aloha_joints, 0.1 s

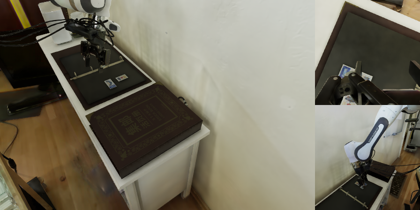R joints -2 46 16 -105 -12 128 9, 509 128 88, -37 -3 -93, -19 98 4, 76. Camera 182 -589 570, 50 52 -69, 70 -72 -3
[-0.042, 0.803, 0.273, -1.838, -0.210, 2.229, 0.161, 0.86]

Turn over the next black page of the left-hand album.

[-0.135, 0.791, 0.277, -1.894, -0.184, 2.229, 0.039, 0.86]
